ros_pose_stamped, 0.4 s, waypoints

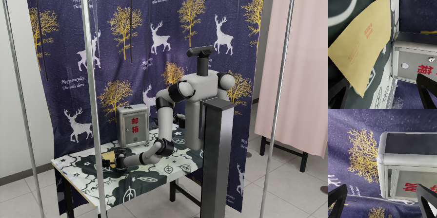R 424 -19 268, 98 17 11, 11 2 -99, 89. L 364 300 49, 84 -43 -34, 31 -15 94, 86. Camera -1025 1100 959, 72 -60 -34, -64 -77 0
right_pose: {position: {x: 0.4243, y: -0.0191, z: 0.2675}, orientation: {x: -0.510, y: 0.429, z: -0.479, w: 0.570}}
right_gripper: {position: 0.0893}
left_pose: {position: {x: 0.3638, y: 0.2997, z: 0.0493}, orientation: {x: 0.697, y: 0.429, z: 0.297, w: 0.492}}
left_gripper: {position: 0.0863}

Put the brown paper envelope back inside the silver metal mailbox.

right_pose: {position: {x: 0.4243, y: -0.0192, z: 0.2674}, orientation: {x: -0.510, y: 0.429, z: -0.479, w: 0.570}}
right_gripper: {position: 0.0895}
left_pose: {position: {x: 0.3651, y: 0.3003, z: 0.0479}, orientation: {x: 0.700, y: 0.431, z: 0.295, w: 0.487}}
left_gripper: {position: 0.0868}
